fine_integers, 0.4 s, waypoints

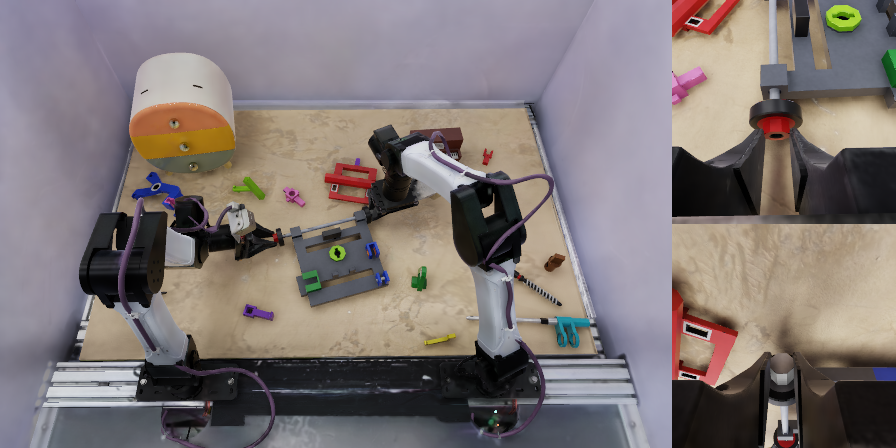R 389 -94 35, 7 0 -100, -96 -27 -7, 18. L 316 157 42, 26 -94 -24, -96 -26 -7, 21. Camera -162 13 966, 49 -1 -87, -1 -100 0
38867,-9408,3453,-24710,18682,-855,1801,31574,15715,4234,15763,-12809,13064,2066

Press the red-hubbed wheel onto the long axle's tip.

38816,-9481,3499,-24714,18670,-777,0,31773,15403,4217,15753,-12831,13144,0
